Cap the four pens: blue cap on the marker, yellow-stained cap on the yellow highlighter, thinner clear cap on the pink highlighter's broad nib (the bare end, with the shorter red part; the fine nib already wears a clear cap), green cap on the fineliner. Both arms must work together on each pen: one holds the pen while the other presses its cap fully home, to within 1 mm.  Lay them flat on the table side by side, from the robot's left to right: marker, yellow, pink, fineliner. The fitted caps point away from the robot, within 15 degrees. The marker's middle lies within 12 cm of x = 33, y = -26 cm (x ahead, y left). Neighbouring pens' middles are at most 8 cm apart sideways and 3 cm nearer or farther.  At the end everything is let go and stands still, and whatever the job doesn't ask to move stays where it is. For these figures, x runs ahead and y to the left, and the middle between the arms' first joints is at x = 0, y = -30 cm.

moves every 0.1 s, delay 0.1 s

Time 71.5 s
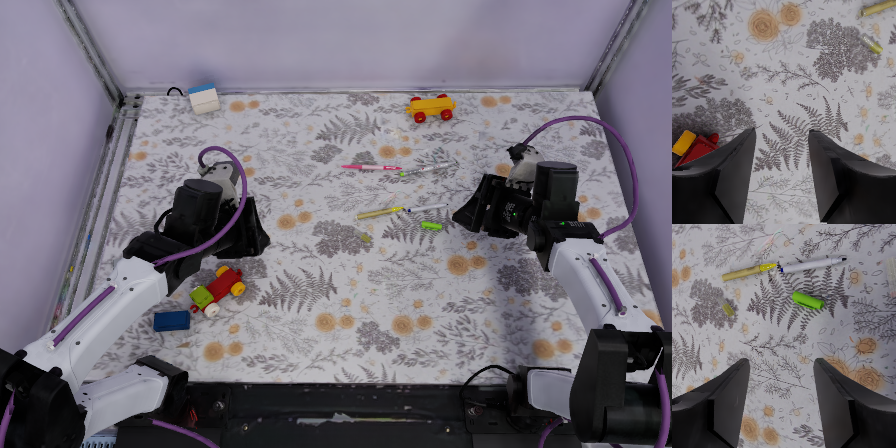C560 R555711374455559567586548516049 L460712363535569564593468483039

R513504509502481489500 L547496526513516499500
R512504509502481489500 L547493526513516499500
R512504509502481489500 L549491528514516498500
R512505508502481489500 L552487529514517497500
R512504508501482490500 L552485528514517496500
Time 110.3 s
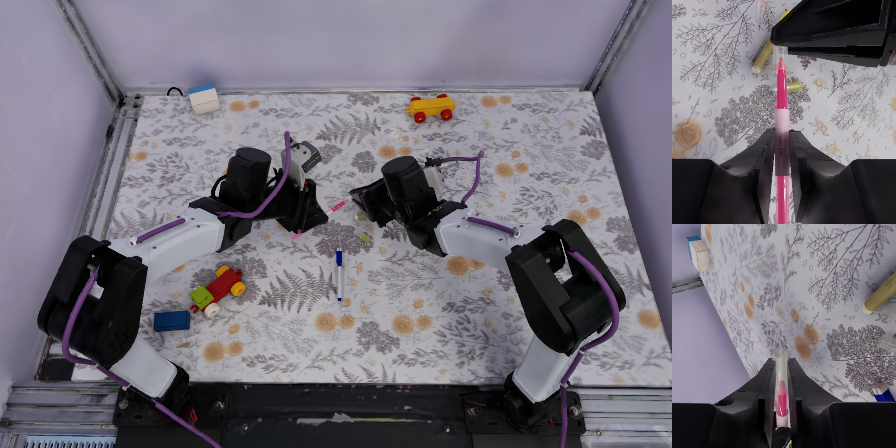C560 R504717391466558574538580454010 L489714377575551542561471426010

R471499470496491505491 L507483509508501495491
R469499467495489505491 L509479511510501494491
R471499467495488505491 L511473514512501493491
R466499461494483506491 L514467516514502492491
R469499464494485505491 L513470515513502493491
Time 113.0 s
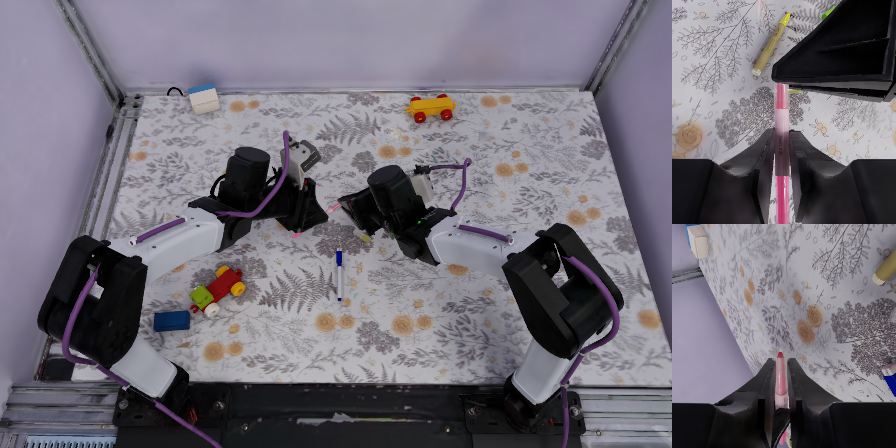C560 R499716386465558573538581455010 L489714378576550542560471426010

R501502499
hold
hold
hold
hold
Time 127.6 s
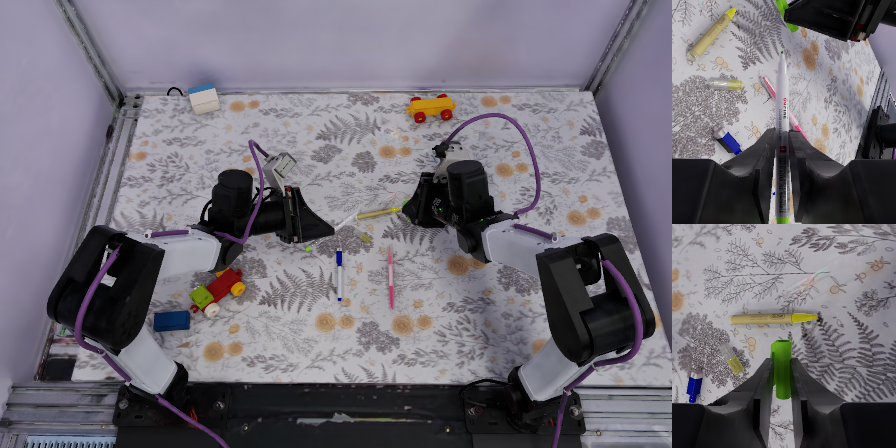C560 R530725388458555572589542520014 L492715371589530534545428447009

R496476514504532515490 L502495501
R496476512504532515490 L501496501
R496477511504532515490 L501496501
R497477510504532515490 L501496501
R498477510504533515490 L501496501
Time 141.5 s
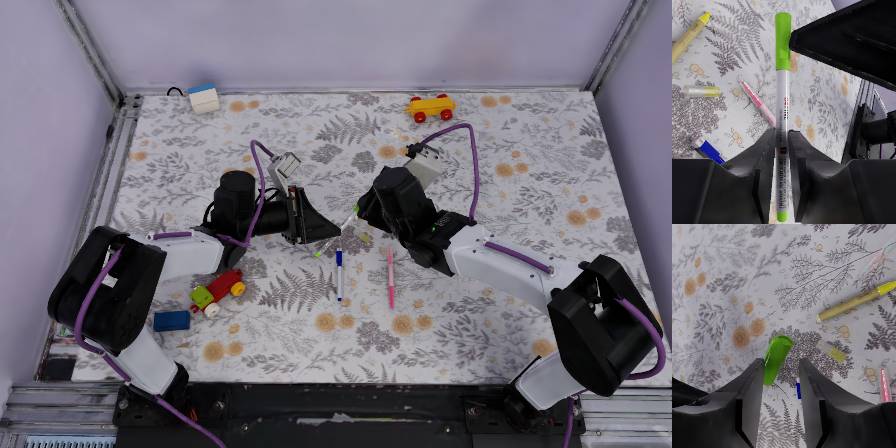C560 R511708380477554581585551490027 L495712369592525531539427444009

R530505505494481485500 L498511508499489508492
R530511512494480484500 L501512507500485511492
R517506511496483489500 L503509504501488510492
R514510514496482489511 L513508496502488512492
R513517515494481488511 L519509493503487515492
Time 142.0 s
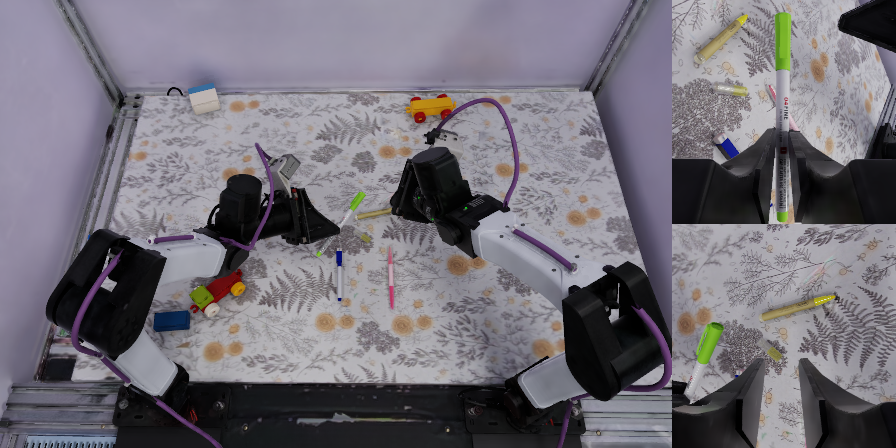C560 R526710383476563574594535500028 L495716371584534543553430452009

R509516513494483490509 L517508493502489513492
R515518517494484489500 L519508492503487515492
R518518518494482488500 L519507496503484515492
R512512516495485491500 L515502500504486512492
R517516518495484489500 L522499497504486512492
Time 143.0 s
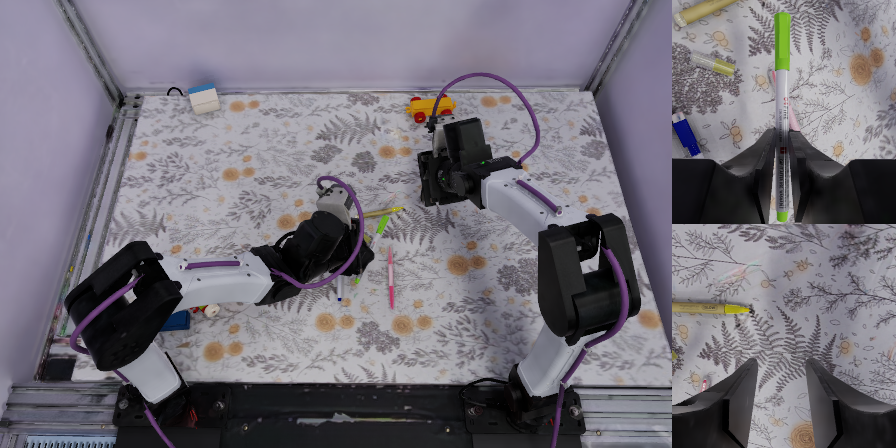C560 R543723394476579556596509528038 L510724362555556562583457465009

R517517517494486491500 L517512492501485515492
R517518516493486491500 L516513491501483517492
R512514519494487492500 L521513491503481520492
R508512518495490494500 L524516487503480522492
R502508508495493497500 L520518486503480523492
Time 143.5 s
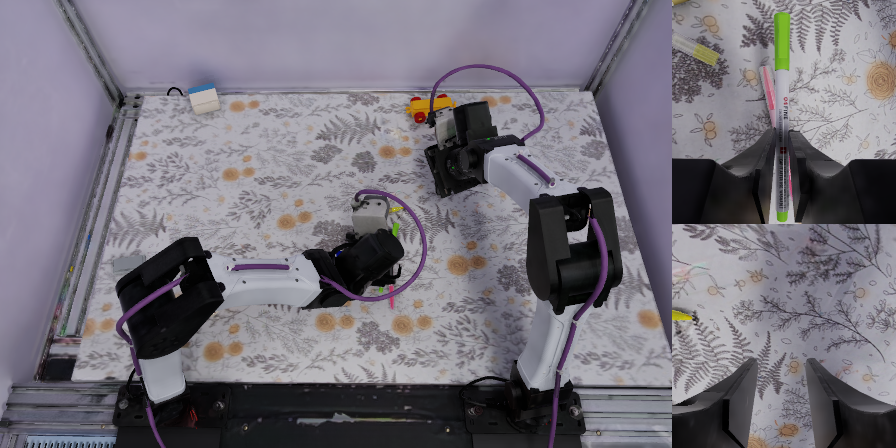C560 R551729402480585549592498540038 L521729359534563570594474478009

R497504504496495499500 L515518489504479523492
R496503502497497500500 L513518494505482519492
R496503502498498501500 L512517497505484516492
R496504502 L502517499505488512492
R495504502498499502500 L497515499504492509492
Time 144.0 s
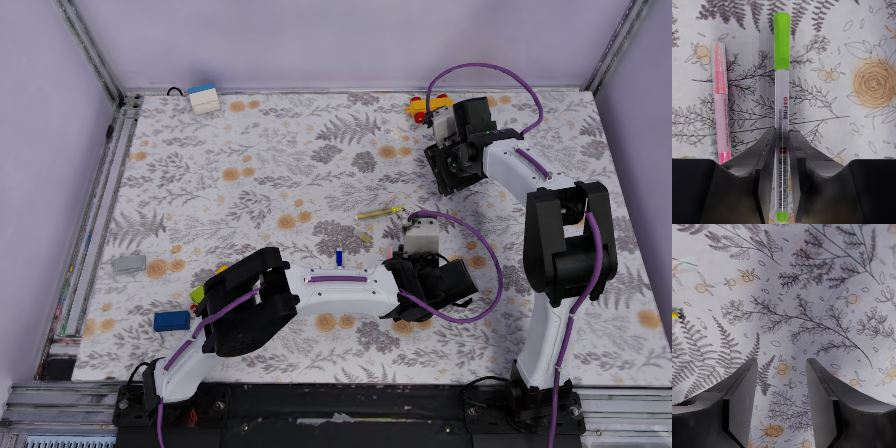C560 R552729403481587546589496545038 L534736355509565575600493494009

R496504502 L490511497503495508492
R496502501 L492506498503497506492
R497500500 L496503498503498504492
R498499500 L498501499503498503492
L498501499503499503492
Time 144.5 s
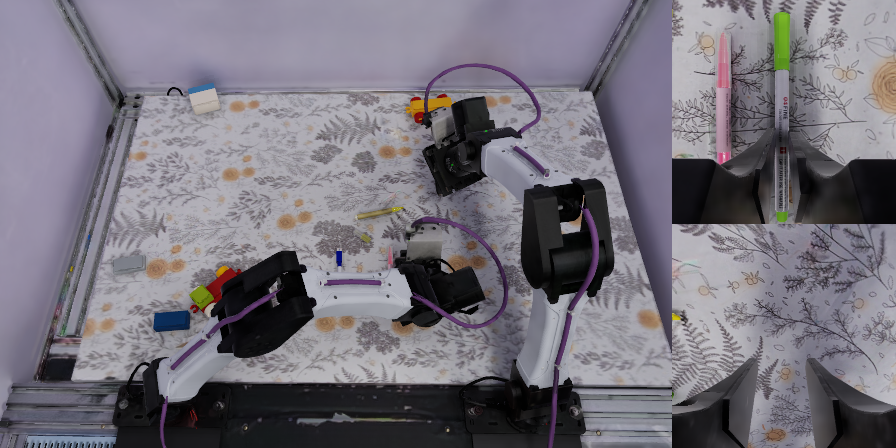C560 R551731403479587544589498546038 L532739355502565576600498499009

L499500499503499503492
L499501499503499503492
L499501498503499503492
L497501498502499504518
L494501497501499504518
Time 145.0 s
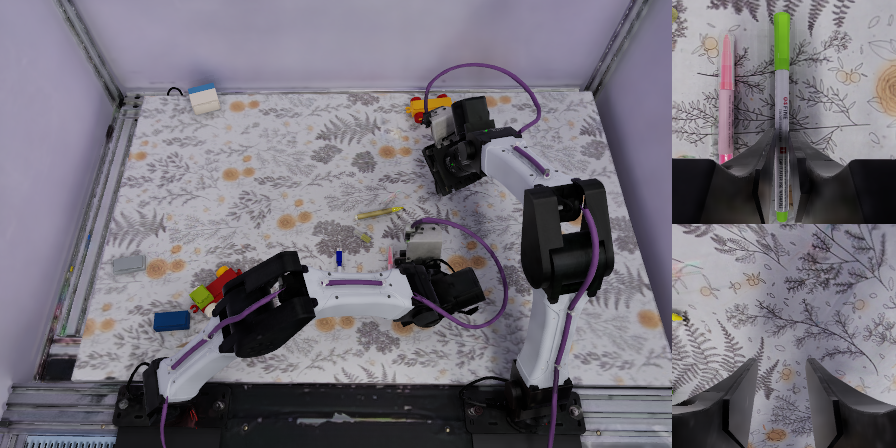C560 R551731403479587544589498546038 L532740355500564577600500500009

L499491498500502503516
L505481499500504501500
L513468503501510498500
L519457506501516496500
L517460505501515496500
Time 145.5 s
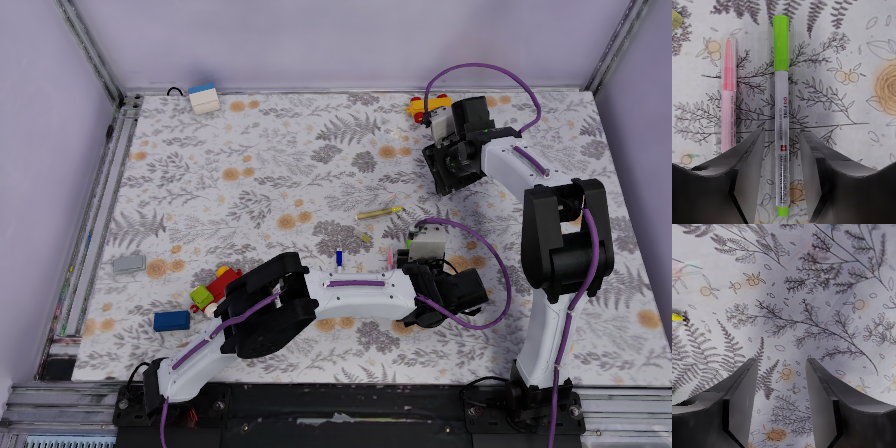C560 R551731403479587544589498546038 L532738355500563578600503497025

L513461509500520494500
L504468515500524495500
L495480523499528498513
L494484529499531498513
L499485531500533496509
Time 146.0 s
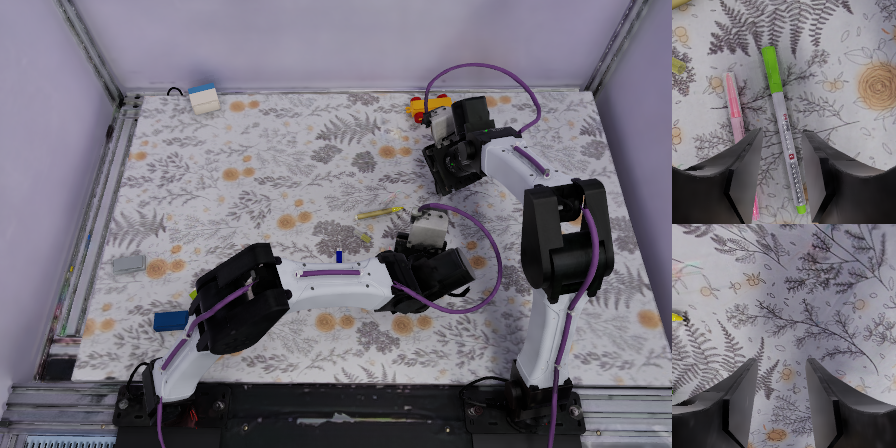C560 R551731403479587544589498546038 L532731358514564576598503480029

L502485528501535495500
L504484526501536495500
L506482525502537494500
L505481525502537494500
L503482525502537494500
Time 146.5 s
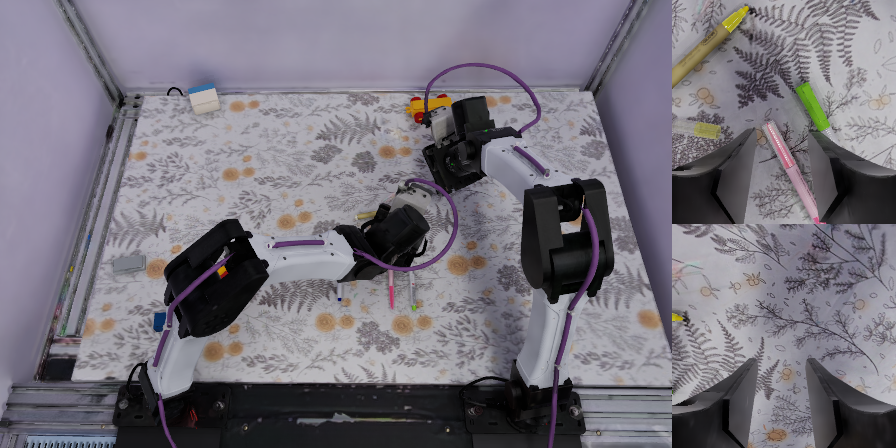C560 R551731403479587544589498546038 L524734372534568564586504449038

L502482524502538494500
L502483522502538493500
L501484521502538493500
L502485522502538493500
L505485522503537493500
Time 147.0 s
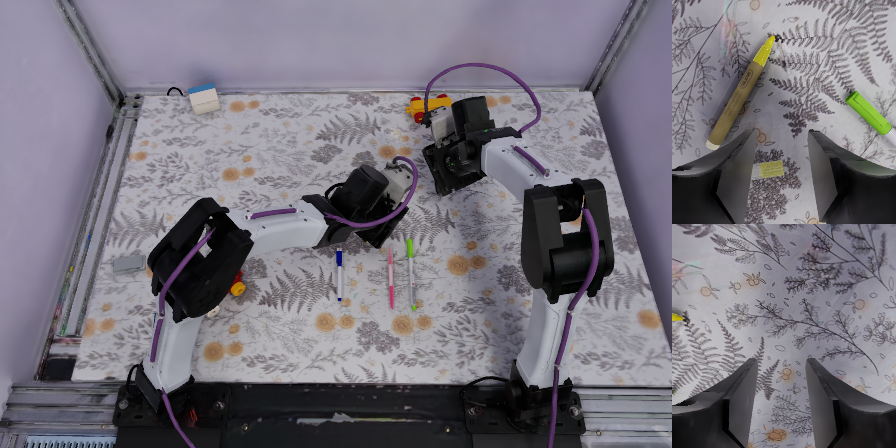C560 R551731403479587544589498546038 L518735384552570548566502425038

L506489521503537494500
L506497512502535495500
L507501505501534495500
L509504500501529495500
L511504499501524494500
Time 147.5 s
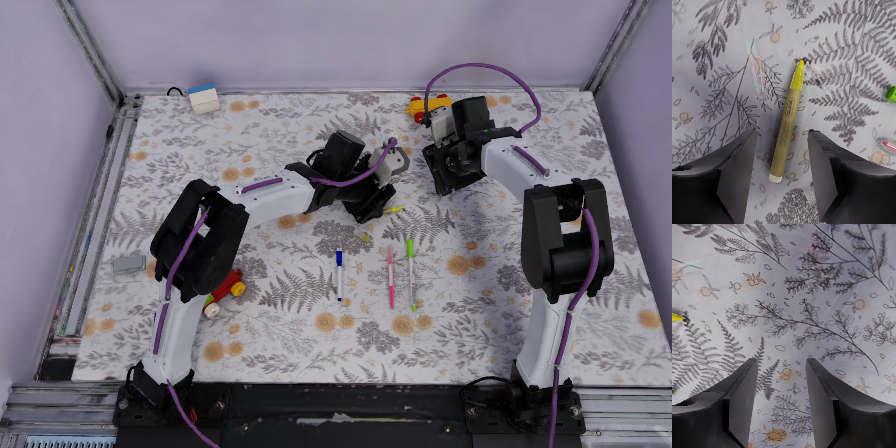C560 R551731403479587544589498546038 L516734394566569531541502409038

L511504497501518494500
L510503496501514494500
L509500495501511494500
L508499496501509494500
L507499496501508494500
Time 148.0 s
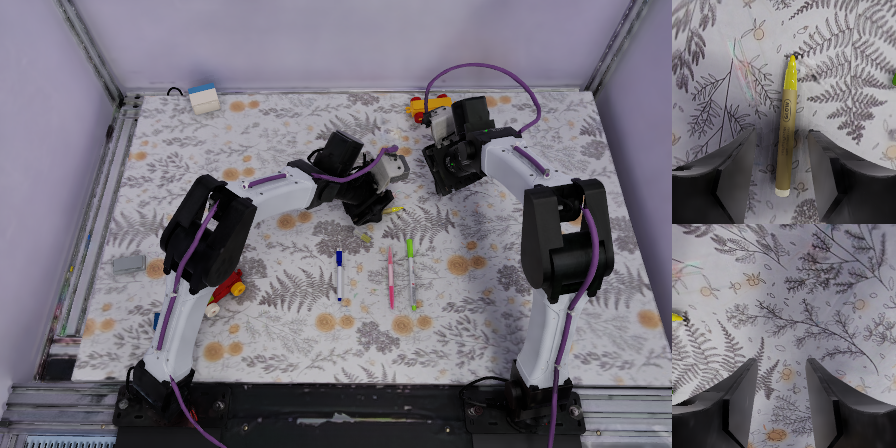C560 R551731403479587544589498546038 L517739394569569522530501405038

L507499497500507494500
L508500498500507494500
L510499499501507493500
L511497499501507493500
L510495499501507493500
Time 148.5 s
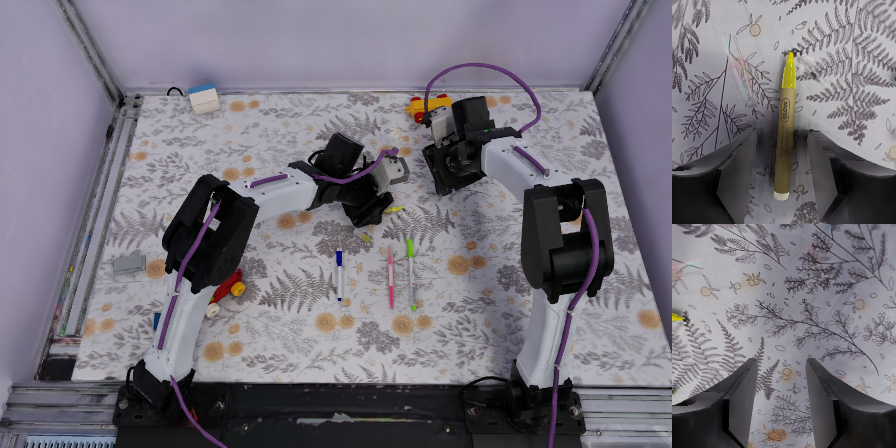C560 R551731403479587544589498546038 L517741394568570521529501404038

L510495499501507493500
L509495499501507494500
L509495499501507494500
L509495499501507494500
L508495498501506494500
L506495498501505495500
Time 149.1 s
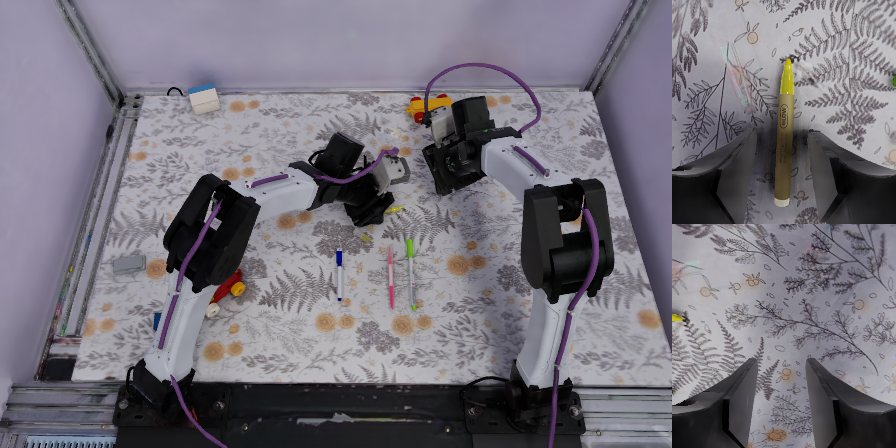C560 R551731403479587545589498545038 L518741394571568520526500404038

L504495499501503496500
L503496499
L500498499
hold
L498501499
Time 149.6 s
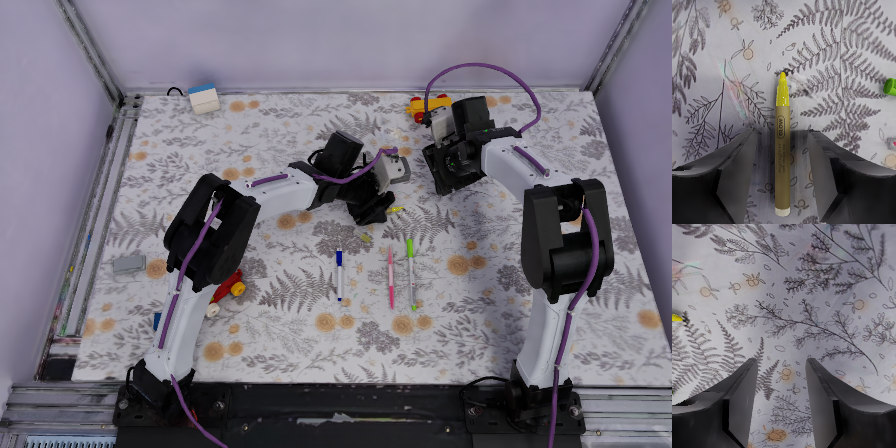C560 R551731403479587545589498545038 L520739394574564518523501403038

L497501498
L497501498
L498500499
L499498500
L500497501
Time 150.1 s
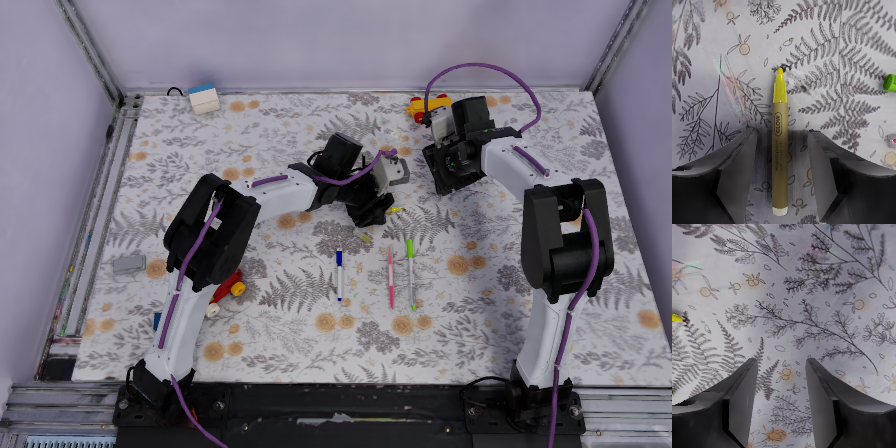C560 R551731403479587545589498545038 L519740394574565517523500403038

L500497501
L500497501
L500497501
L500497501
L500497501
L500497501
L500497501
L500500501500500500494
L500503502501500500494
L500505501500500500487
L500508501500500501491
L500508501500500501470
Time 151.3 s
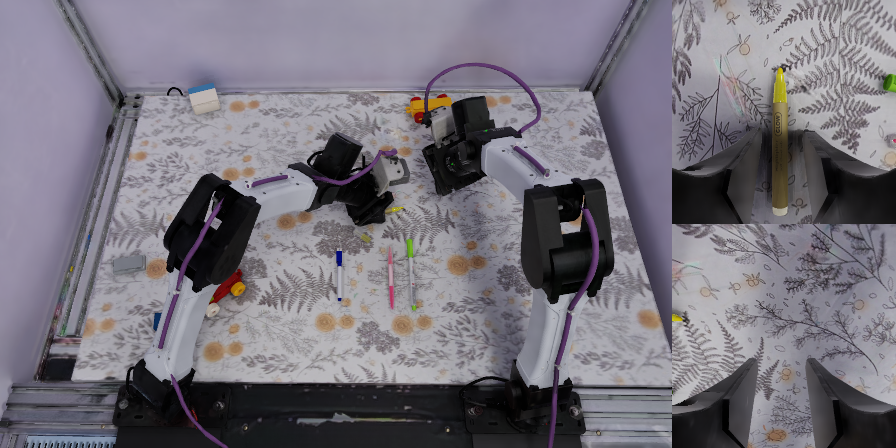C560 R551731403479587545589498545038 L519740394574565517523500403028

L500508501500500501476
L498510498498500502485
L496511495496500503491
L497496496496499502491
L498481499497497501491
L500467501497494498491
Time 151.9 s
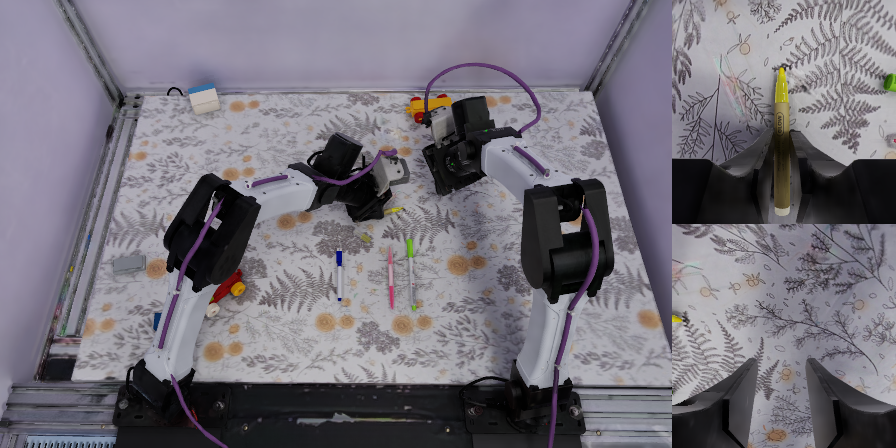C560 R551731403479587545589498545038 L519740394574565517523500403010

R500500500 L504453505499490495491
R500499500 L506452507500491494491
R490500496500498500500 L499455496499488492491
R480500493500496500500 L491465481497486492491
R482500493500496500500 L490478478496488494491
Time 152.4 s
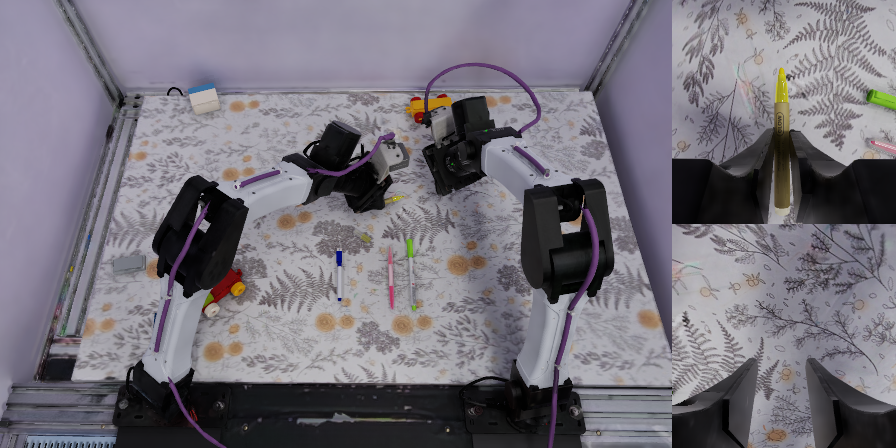C560 R551731403479587545589498545038 L519731394574564522530497405010

R472500487500495501500 L488485475496488494491
R466501482500494501500 L490487477497488494491
R460501477500493501500 L484494467495487494491
R469497481500494501500 L491491475496490495491
R469493483502495501500 L493487478498490494491
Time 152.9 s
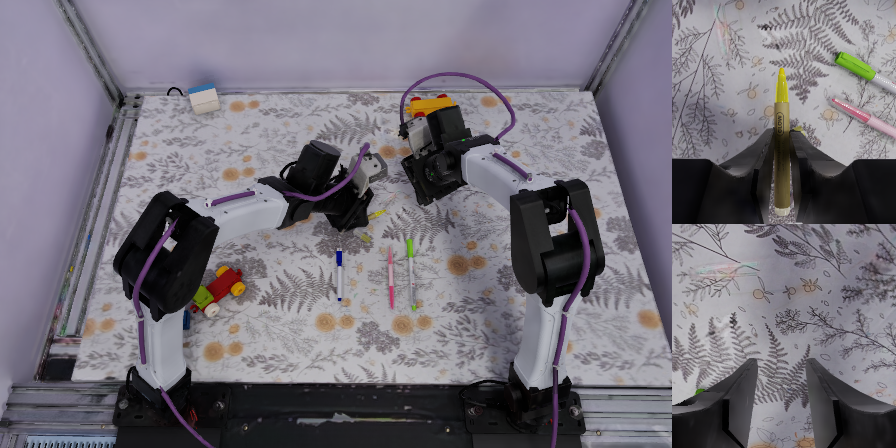C560 R541733399476588542585499552038 L510728383572564528544489411010

R469492484502495502500 L492487479498489493491
R464493480502494501500 L485493469496488494491
R470494483501495501500 L490493475496490495491
R467495481501494501500 L491491477497490495491
R468495482501494501500 L490492477497489495491
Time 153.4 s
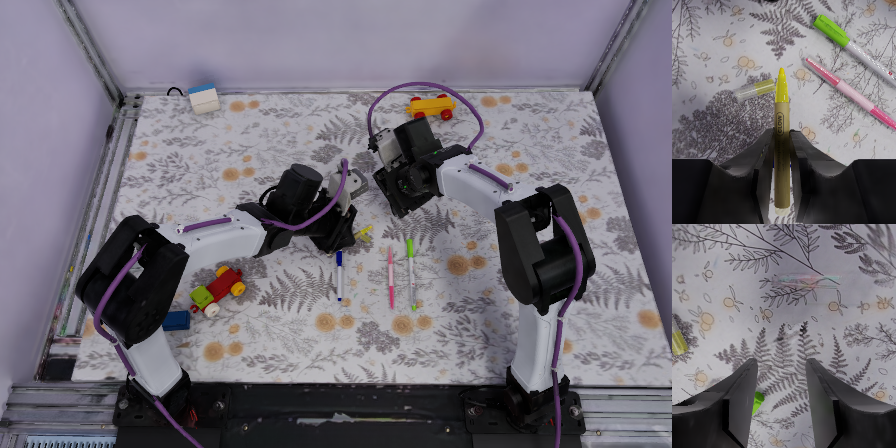C560 R526733392471587539579499561038 L502726371571562533555481419010

R463495479501493502500 L482498468495487496491
R471495483501495501500 L488497475496490496491
R470496483501493502500 L488495476496489496491
R472496485501492502500 L486497475495487496491
R467496484502490502500 L479501466493486497491
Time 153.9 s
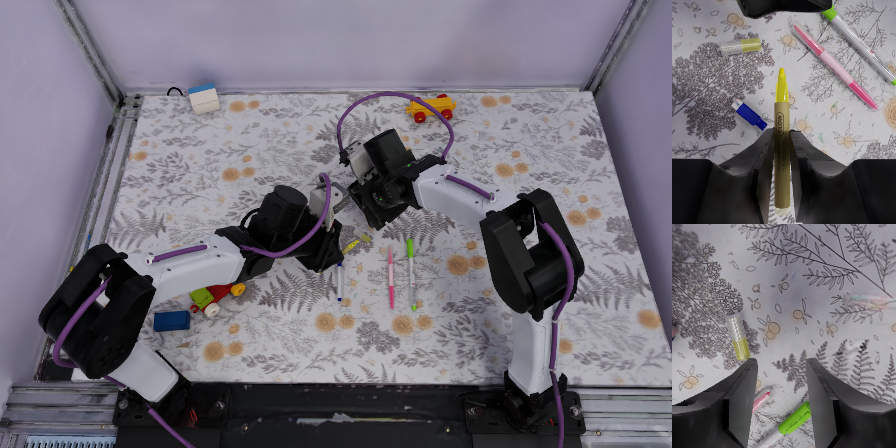C560 R514733386467587536573499568038 L496725361568562539564476427010

R472499487502490502500 L477500462493485496491
R477502490501489502500 L477499463493484496491
R485504496501491502500 L477502465493485497491
R491505498500492501500 L483506476493488499491
R495508500500494501500 L486505480494489498491
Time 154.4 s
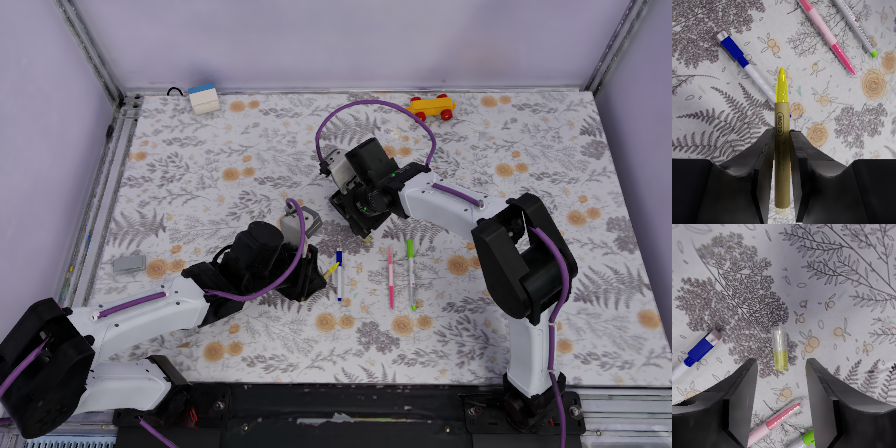C560 R505732382462586535566499575038 L488722347566560546572468438010

R498512500499495500500 L489504482494490498491
R499514501499495500500 L489504479495491497491
R500515499498496500500 L492501482496492497491
R501517498498496500500 L495503489496493498491
R502519497498497500500 L497507493495493500491
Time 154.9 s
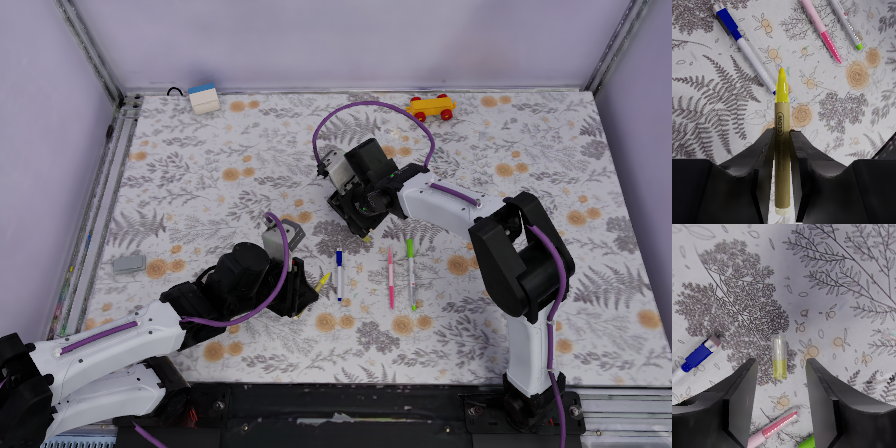C560 R504733383460585535564498577038 L484720340566556550574462445010

R503521496497498499500 L498510495495494501491
R504522495496498499500 L497510497495495502491
R503521495496498499500 L497510499496496502491
R503518495497498499500 L497509501497497502491
R502516496497498499500 L498508500498498502491
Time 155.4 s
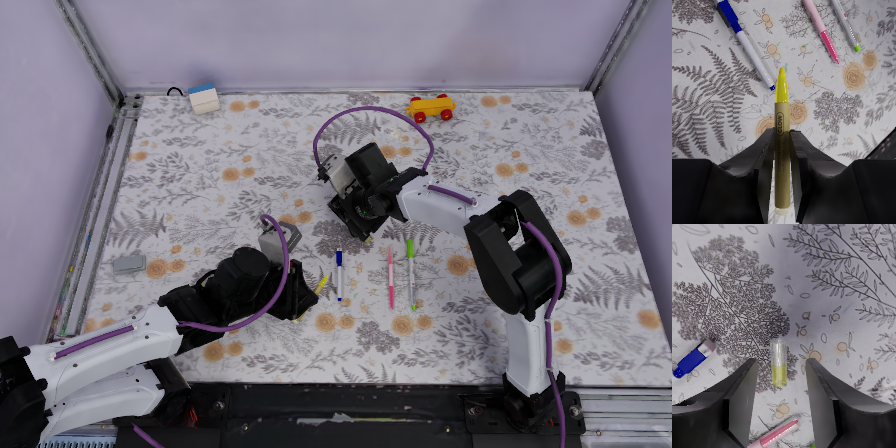C560 R505736383460585534563499577038 L484720339564557551576459449010

R501514497497498499500 L498508500498498502491
R501513497497498499500 L498508500498498502491
R501512497497498499500 L499508500498498502491
R501509498 L499508500498498502491
R501508498 L499508499
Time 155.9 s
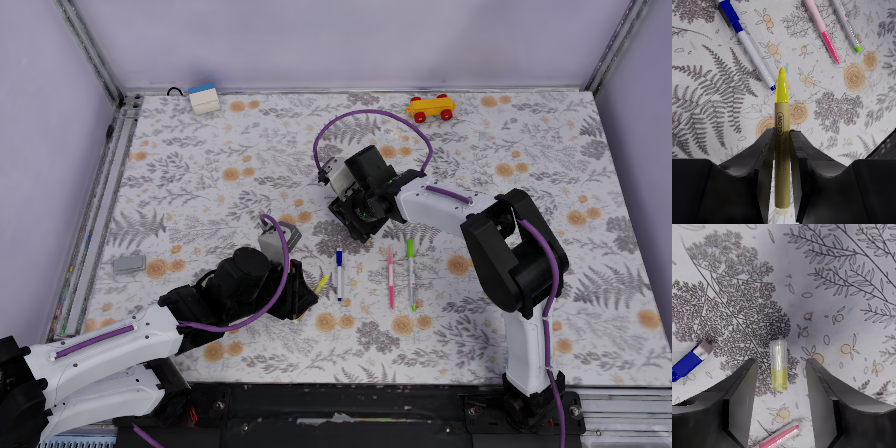C560 R505738383461586533563499577038 L484720339564558551577459450010

R501507498 L499505499
R501504499 L499503500
hold
hold
hold
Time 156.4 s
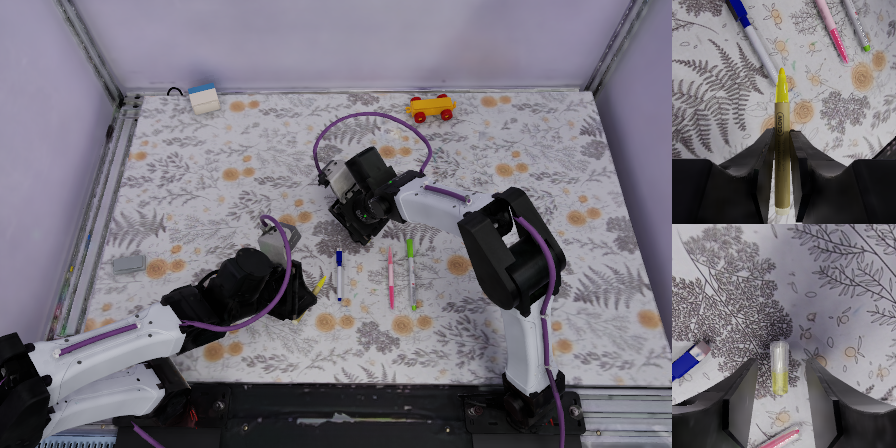C560 R505740382461586531562500579038 L483722339562559552578460452010

hold
hold
R500505500500500500495
R499510501501500501495
R500511500501500500486
R501512499500500500490
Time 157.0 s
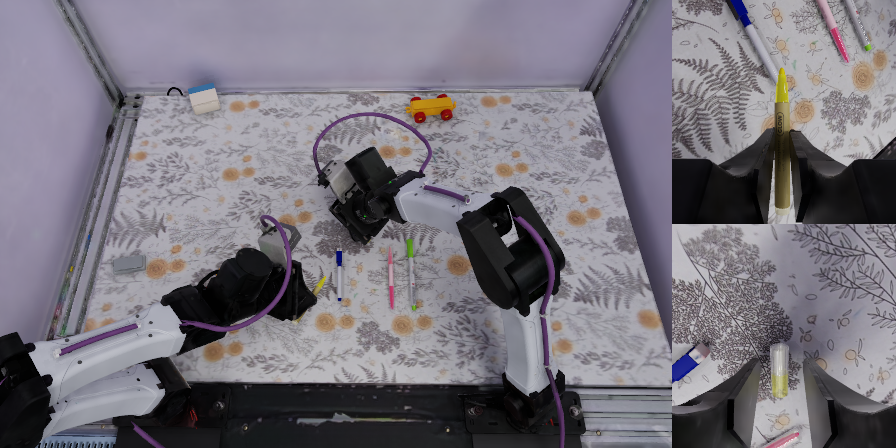C560 R505741382460586531562500579032 L483722339562559552578460453010

R501508498500500500470
R502508497499500499476
R505509492497501498485
R508510488495501497489
R503495491495503500489
